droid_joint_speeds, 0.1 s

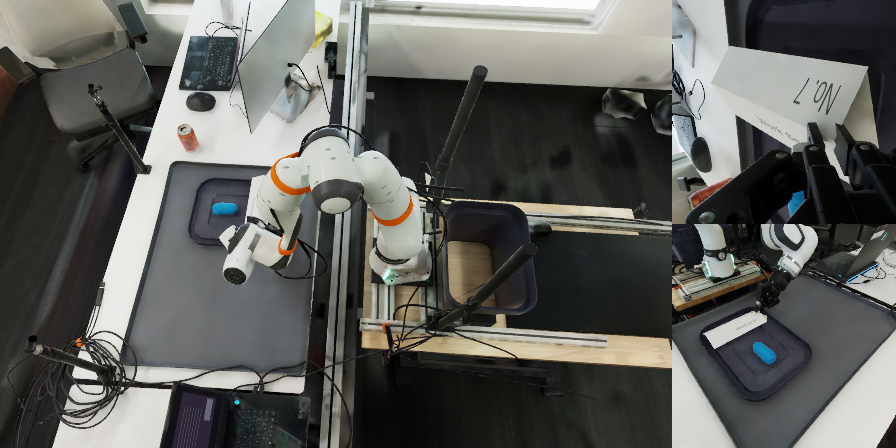R joints 5 24 6 -130 -68 117 64, 485 -83 91, 3 -80 -60, -1 60 -80, 15. Camera 162 598 1485, 2 -45 -89, -100 -7 1

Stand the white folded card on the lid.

[0.00, 0.00, 0.00, 0.00, 0.00, 0.00, 0.00, 1.00]
